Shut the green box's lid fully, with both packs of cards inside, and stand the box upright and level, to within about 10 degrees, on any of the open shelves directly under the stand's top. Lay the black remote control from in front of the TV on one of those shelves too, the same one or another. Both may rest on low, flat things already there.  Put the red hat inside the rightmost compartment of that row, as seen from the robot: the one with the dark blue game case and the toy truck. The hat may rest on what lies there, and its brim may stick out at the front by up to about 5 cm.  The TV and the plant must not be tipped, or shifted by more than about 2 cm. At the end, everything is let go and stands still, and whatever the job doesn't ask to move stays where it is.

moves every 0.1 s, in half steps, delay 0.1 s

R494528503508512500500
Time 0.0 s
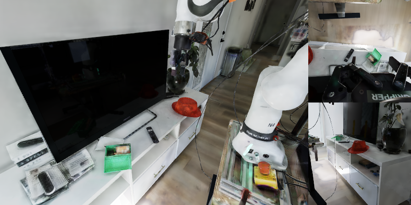C533 R526571407492596473446473420087e635483369

R487558505517524502500
R483584506526536502500
R486598506531540501500
R491600510533542500500
R491596513534544501500
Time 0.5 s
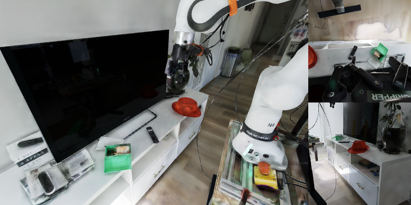C533 R523582407488598484434480427087e634483367

R490594518533544503500
R488594519533544503500
R487596518533544503500
R484596518531544501500
R482596516531544501500
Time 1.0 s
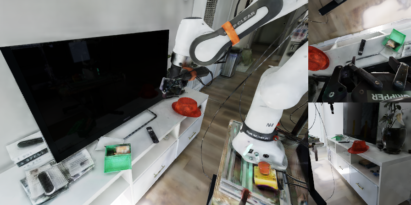C533 R521600408485599507417492445087e627483363

R478596515530542503500
R477598514529542504500
R476598511527542506500
R474600508526542504500
R471600506524544506500
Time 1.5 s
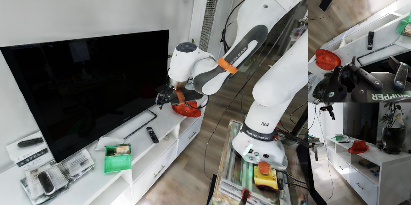C533 R519618411491594532406502467087e609482364

R465568503515532508500
R463564502512530508500e427518682
R461544505508524510500
R456556504510526509500
R458556502508524510500
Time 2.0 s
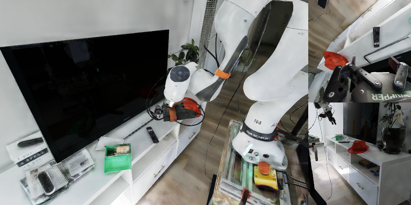C533 R518631412496588547401504484087e594484381

R459576498509520508500
R462594495509516505500
R467598497510512504500
R467606497509500502500e404596594
R466608502509490502500e410594572
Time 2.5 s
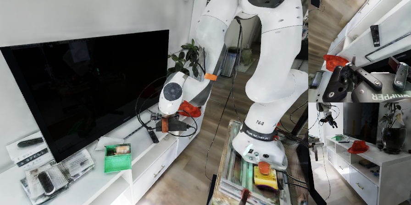C533 R514643413497584554400501493087e584495407

R468596506507484501500
R468594509506474503500
R465594509503466503500
R465598517506464503500
R468598520506468503500
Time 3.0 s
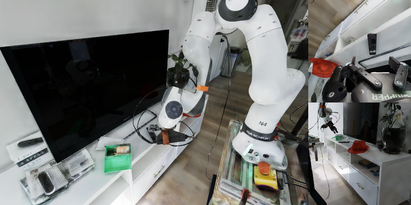C533 R510660414488582556403500478087e572509418

R470590521506472503500
R474564514506482503500
R475550518507490504500e479560532
R474538520509496505500e484554529
R474534523509498505500
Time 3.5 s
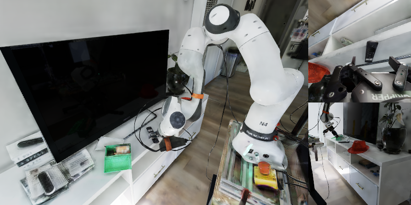C533 R508673417480581555407501464087e566520425

R480534522506500505500
R483530522506500505500
R487526523504500504500e500542530
R487522520504500504500e504542531
R488522519504500504500
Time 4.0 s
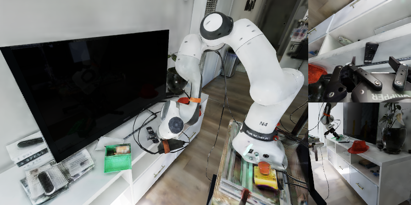C533 R505678420478578558407501463087e565527428

R488520516
R488516513
R488510511e508530524
R489506509e508524521
R490502508
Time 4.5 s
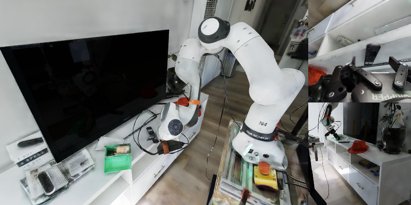C533 R505681422477578559407500464087e565531431

R492502506
R492500506
R490498505
R493498505
R496500504
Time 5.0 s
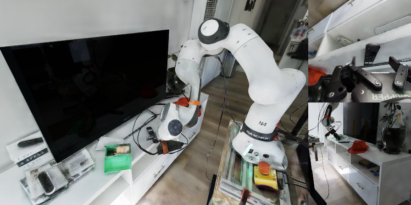C533 R504681422477577559407500464087e566533433

hold
hold
hold
hold
hold
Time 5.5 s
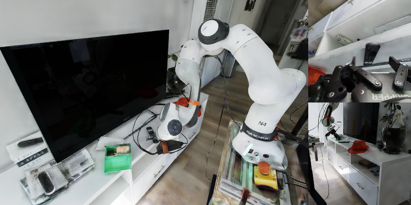C533 R504681423477577559407500463087e566534433

hold
R495508509501500501480
R491516519501500501480
R490526523501500501476
R491534527500500500487e505542524
R495536523e508546526
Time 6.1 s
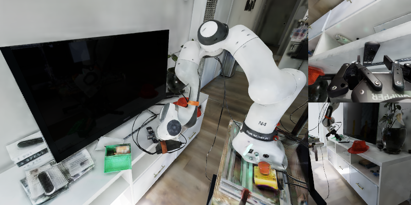C533 R502682424476576560407500463064e566534434

R497536519
R499530513
R496524507
R496514504500500500460e505524513
R497508503501500499460e505518510
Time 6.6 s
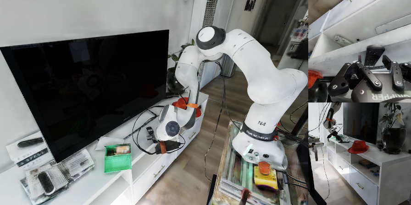C533 R502687428476577559407500463058e568541438

R500506500501500499460
R501504499499500499460
R501504499499500499463
R501504499499500499463
R501504499500500500463
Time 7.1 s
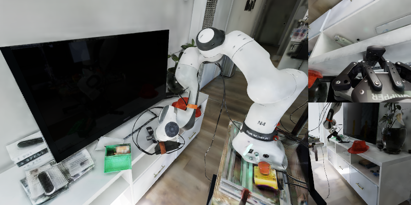C533 R501688428476576560407500463037e569542439

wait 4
R501492499
R501478499
R501458499
R501436499
R507440501e526452502
R514448505e521454498
R517460508
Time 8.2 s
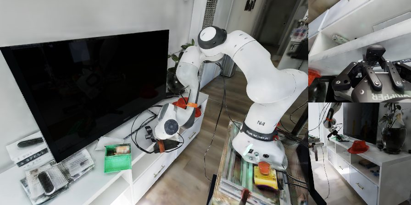C533 R499684427475577559407498462037e571541440

R520468508
R517472505
R512472505
R505474507
R500482508
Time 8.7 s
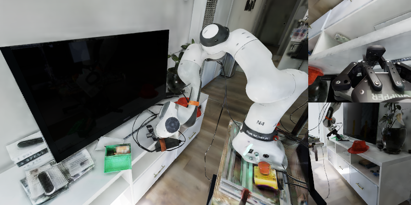C533 R502681427476577559407500463037e572539440

R497490506
hold
R497506497
R497508494
R497508497
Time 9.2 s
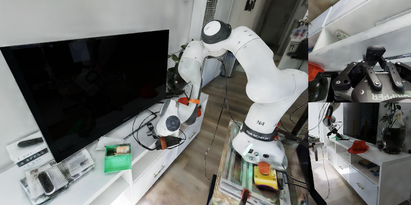C533 R502679428476576560407501462037e573536439

R499508499
R499508501
R499508501
R499508501
R497508500
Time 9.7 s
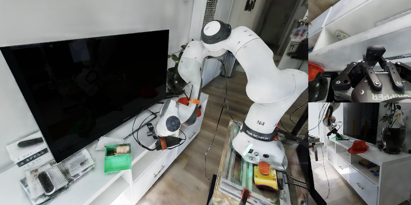C533 R502679428476576560407501462037e572536439

R496506499
R496506499
R497506497
R497504497
R499504499
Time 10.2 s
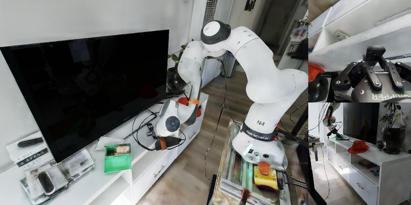C533 R502679428476576560407501463037e572536439

hold
hold
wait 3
R510496471497496500490
R520492442496492499490
R526490424494490497490
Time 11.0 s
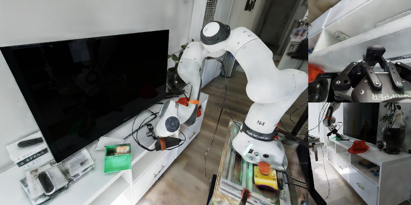C533 R502680427476577560407500463037e572537439

R537488409494492497490
R544486407496494499490
R547484416e500502500
R551484420499500499490e499510504
R555486418
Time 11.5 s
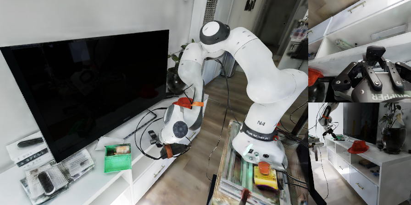C533 R507680411474580555410500457037e569537437

R554490422
R553498421500504497490
R550504418500504497490e488550508
R544506421e488562511
R536526425499504499490
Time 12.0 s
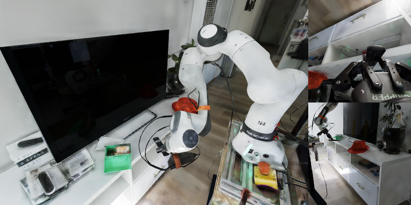C533 R515681396475581553410500457037e567541437

R530546428
R521552438
R503568452e482616499
R490582461e486626498
R484586470
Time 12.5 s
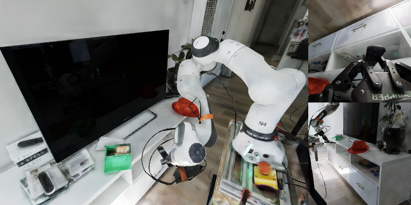C533 R521689385476582552409501458037e562555436

R483596474
R479596476
R473590479e484596472
R467588483504500504490e481588464
R461590486
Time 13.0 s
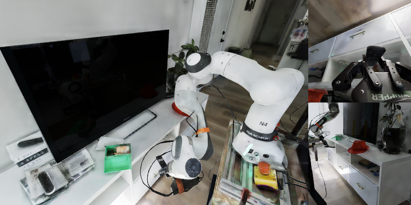C533 R519706381477582552409501459037e559572433

R460586491
R449582500504498504490
R438578509504494504490e478548456
R434570516504492504490e477536457
R425558529506490503490
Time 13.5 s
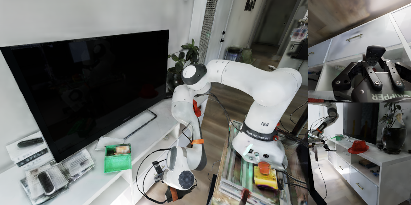C533 R513721382476580555409500459037e556583427

R417546538506488503490
R420536541506488503490
R420530546506488503490e482502473
R420526549506488503490e479498473
R423522546506486503490
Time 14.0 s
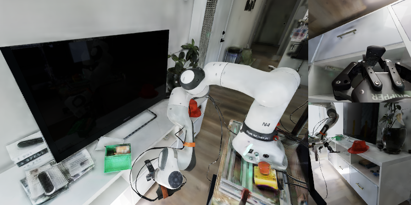C533 R500729390472577557410500456037e553586422

R419516551506486503490
R418512552507486501490
R420510552507486501490e480496471
R426514549507486501490e479498467
R435516541506486503490
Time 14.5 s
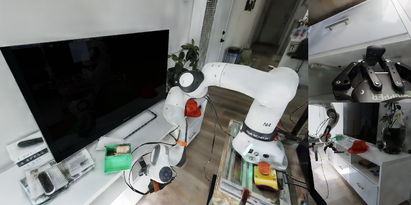C533 R487732401467575558413499451037e551586418

R444512535507488501490
R453510528506490500490
R464508522504492498490e484500472
R475516515503494497490e486504471
R482520511
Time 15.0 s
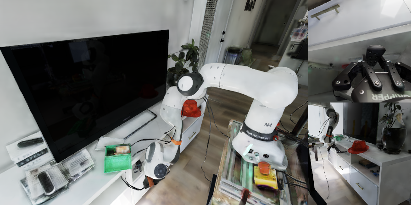C533 R478734408462572558415499447037e548587414

R486518506
R490520505
R496524504
R497528506e492514474
R500526506e490512472
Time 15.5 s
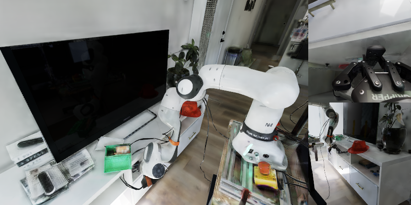C533 R475736409461571558416499446037e547588411

R500520503
R499512499
R503510497
R507510498
R508510500
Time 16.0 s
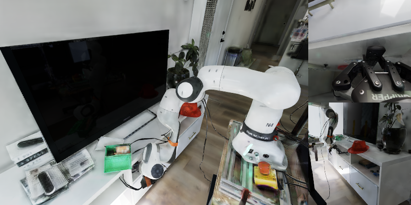C533 R473737410461571559416500445037e546589408

R508510500
R506506500
R501504499
hold
hold
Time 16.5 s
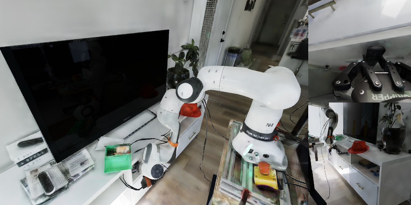C533 R474738410463572559416500446037e546589408

hold
hold
R501502499500498500523
R501502499500498500523
R501502499500498500523
R500500500500500500515
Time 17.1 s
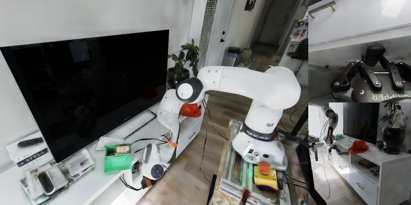C533 R475739410463572558416500446050e546590408

R499496501500500500506
R496494502
R496494502
R497496500
R499496499
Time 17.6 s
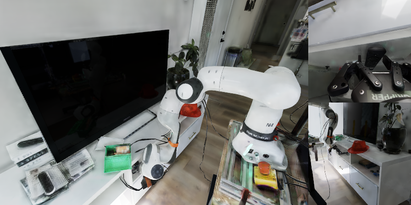C533 R475739410463572559416500446060e546590408

R499496499
R499496499
R499496499
R521470471
R543444444
R559432426508496497500
R567424423514496494500
R567426432519496493500
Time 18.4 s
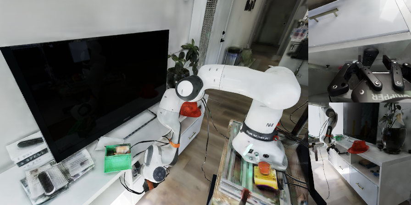C533 R478736402463573558417502444060e544586407

R566432433525494490500
R565438435531492487500
R559444440532490486500
R556446438535488483500
R554444438536486481500e471472407
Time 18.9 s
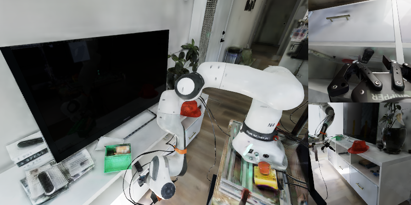C533 R489728387465567566421517441060e540581398

R544450451532488483500e476472413
R534444450536486481500
R529438453542484481500
R521434457546482477500
R515432454547480475500e493486388
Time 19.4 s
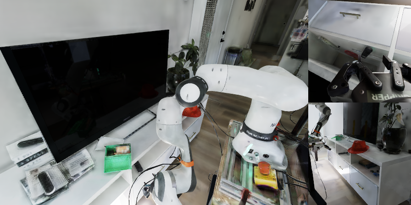C533 R496721375467557575430539440060e536579383

R502432459548482474506e499486388
R491432465550482475506
R477430474548480476507
R472432483548480476500
R468434490550482475505e514496413
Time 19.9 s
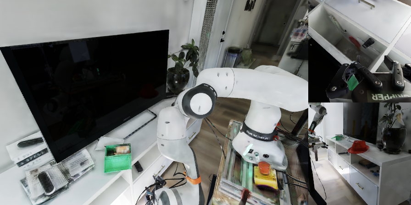C533 R497711366465542584447565445068e536578365

R467436495550482475500e518498414
R464434492550482475505
R462430485551482476500
R465428485550482475505
R467430486550482475500
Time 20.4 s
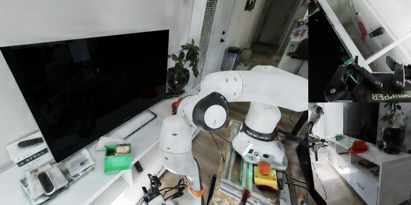C533 R491701362459524588467586461075e539579352

R468434487550484475505e524500435
R470434489550484475500e527498435
R468432485551482476505
R469428480550482478500
R464430489548482476505
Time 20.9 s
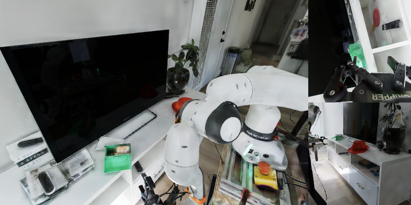C533 R485692359451508587487598484083e543579343

R459432501547484478500
R461446516535488486500
R466462523522492493500e502486489
R473474524514494496500e500488494
R480482519508494500500
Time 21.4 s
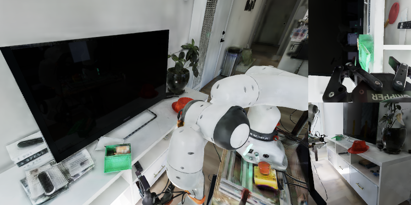C533 R479684359446496584498600504087e544578338

R484488515506494500500
R487490515
R484490515
R485490513
R488490508
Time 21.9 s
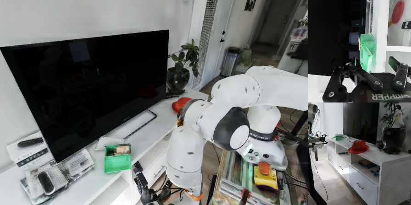C533 R477683363445494583498600506087e544578339

R490492505
R493492502
R494494503
R496494502
R497494503
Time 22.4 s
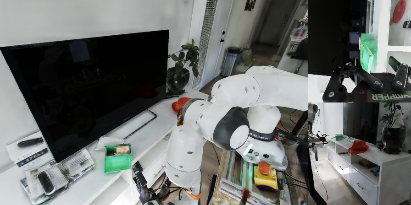C533 R475683363444494583498600507087e544577339

R499496501
hold
hold
hold
hold
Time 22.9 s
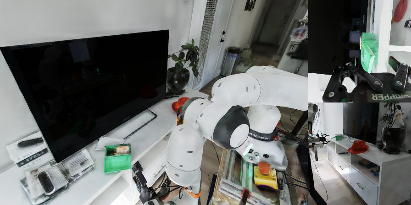C533 R475682363443493582499600507087e544576339

hold
hold
R491502510500500500468
R478502521500500500468
R470502530500500500463
